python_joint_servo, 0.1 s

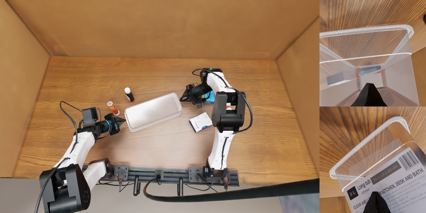R joints 2 128 97 -72 -47 96, 382 -118 88, -15 73 -67, -96 5 27, 0. L joints 13 67 25 -19 46 -102, 252 186 96, 48 -62 -62, 88 35 32, 0. Camera -8 -21 874, 41 3 -91, 3 -100 -2
right.servo_j([0.026, 2.235, 1.684, -1.263, -0.827, 1.682])
right.gripper.move(0.000)
left.servo_j([0.229, 1.165, 0.436, -0.340, 0.798, -1.778])
left.gripper.move(0.000)

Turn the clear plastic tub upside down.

right.servo_j([0.091, 2.190, 1.608, -1.219, -0.827, 1.836])
left.servo_j([0.187, 1.244, 0.430, -0.299, 0.856, -1.851])
